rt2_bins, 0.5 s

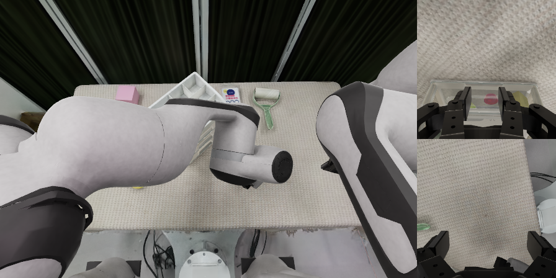R 323 -352 319, -4 2 -100, -96 26 4, 85. L 389 -103 93, 37 35 -86, -70 71 -1, 32. Camera 140 -55 837, 39 -1 -92, -2 -100 0

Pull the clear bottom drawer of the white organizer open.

0 128 128 128 128 128 128 0 128 128 128 129 128 129 159
